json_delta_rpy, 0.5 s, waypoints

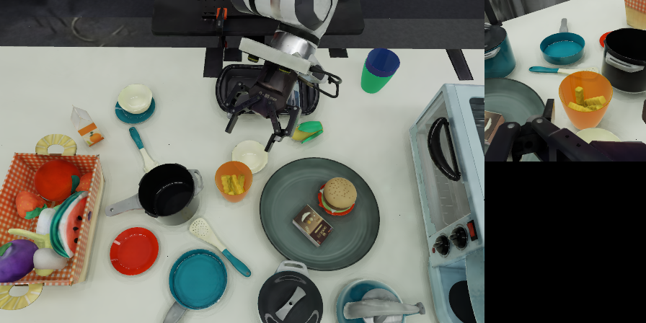R 611 -42 125, 76 -44 -47, -53 -84 -7, 88. Camera 972 -54 749, -45 0 -89, 1 100 0

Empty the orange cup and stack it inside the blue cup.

{"arm": {"position": {"x": -0.6, "y": -3.7, "z": -12.7}, "rotation": {"roll": -2.9, "pitch": 4.0, "yaw": 7.8}}}
